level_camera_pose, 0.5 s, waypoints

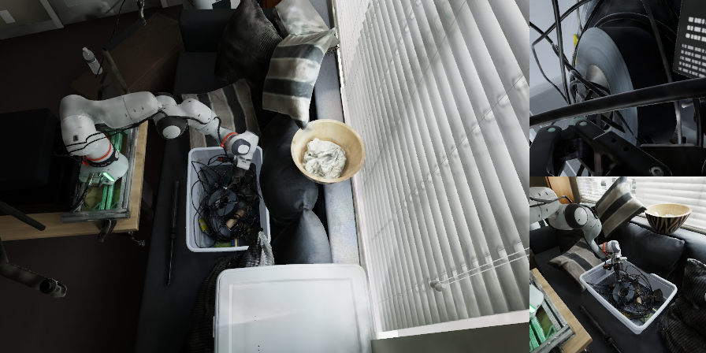R -193 1646 740, -37 63 -68, 55 74 39, 87. Camera 1707, 0 89 45, 100 0 0
R452912435463563432555574539087

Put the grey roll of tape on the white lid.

R451914431467565431555573542082
